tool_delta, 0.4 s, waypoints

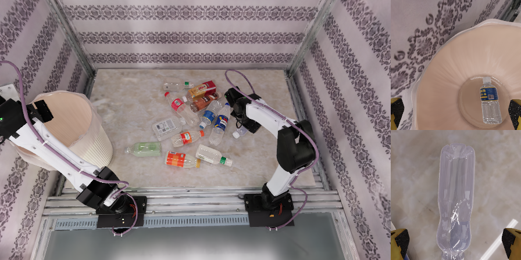R 255 848 532, 37 87 32, 68 -2 -73, 82. L -513 569 360, -49 71 51, 80 15 58, 92. Camera 950, 2 87 49, 100 -2 0

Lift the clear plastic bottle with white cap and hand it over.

R477497584497500506499 L500499500500500500501
